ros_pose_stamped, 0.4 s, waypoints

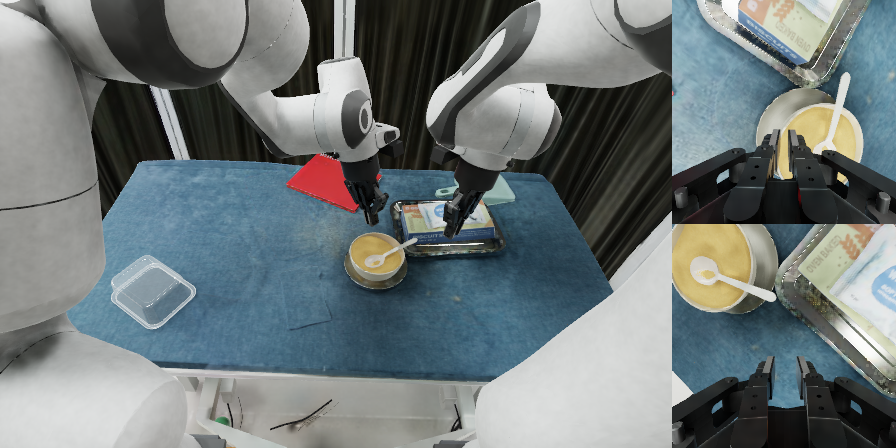R 427 -243 128, -16 13 -98, 71 -67 -21, 20. L 481 -79 102, -17 -25 -95, -79 -54 28, 9. Camera -129 4 686, 71 -1 -71, 1 -100 2
right_pose: {position: {x: 0.4272, y: -0.2428, z: 0.1284}, orientation: {x: -0.914, y: -0.393, z: 0.046, w: 0.093}}
right_gripper: {position: 0.0203}
left_pose: {position: {x: 0.4812, y: -0.0788, z: 0.1022}, orientation: {x: 0.877, y: -0.456, z: -0.018, w: 0.149}}
left_gripper: {position: 0.0089}

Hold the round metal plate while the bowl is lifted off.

right_pose: {position: {x: 0.4581, y: -0.1618, z: 0.1180}, orientation: {x: -0.914, y: -0.392, z: 0.044, w: 0.095}}
right_gripper: {position: 0.0204}
left_pose: {position: {x: 0.4495, y: 0.0064, z: 0.0806}, orientation: {x: 0.929, y: -0.264, z: -0.026, w: 0.257}}
left_gripper: {position: 0.0096}
